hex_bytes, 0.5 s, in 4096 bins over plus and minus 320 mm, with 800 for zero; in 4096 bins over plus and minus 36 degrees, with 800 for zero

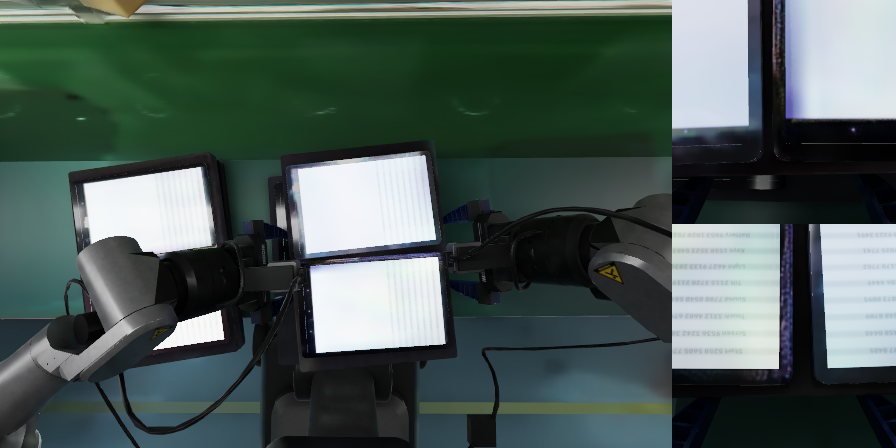R 197 623 -24, -46 89 -4, -10 0 100, 99. L -91 627 -50, 52 85 5, 10 -1 -100, 99. Camera 734, -1 100 4, 100 1 0

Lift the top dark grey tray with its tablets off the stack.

54975970B7F06E982606AA1B88D9F87E7904813050
